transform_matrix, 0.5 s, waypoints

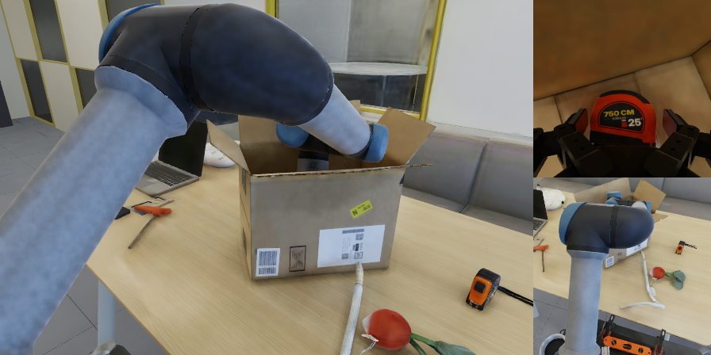R 637 251 61, -36 -20 -91, -57 82 4, 85. Camera 42 -190 538, 66 64 -39, 69 -72 0
matrix: -0.742 -0.567 -0.358 0.637 -0.531 0.823 -0.203 0.251 0.410 0.039 -0.911 0.061; gripper: 0.085

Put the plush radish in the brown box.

matrix: -0.738 -0.574 -0.354 0.639 -0.540 0.818 -0.200 0.254 0.404 0.043 -0.914 0.238
